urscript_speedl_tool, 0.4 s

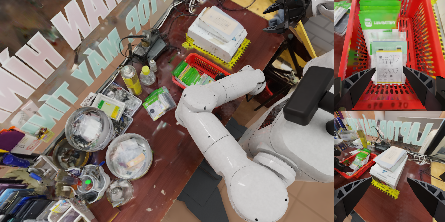R 447 840 671, -80 59 11, 14 0 99, 89. L 236 1007 398, -30 93 22, 58 0 81, 80. Camera 1052, -1 96 28, 100 1 0

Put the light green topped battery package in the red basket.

speedl(in_tool([0.000, 0.000, 0.000, 0.00, 0.00, 0.00]), a=5) # right
rq_move(2) # right
speedl(in_tool([0.024, 0.001, -0.061, -0.01, 0.00, 0.00]), a=5) # left
rq_move(28) # left
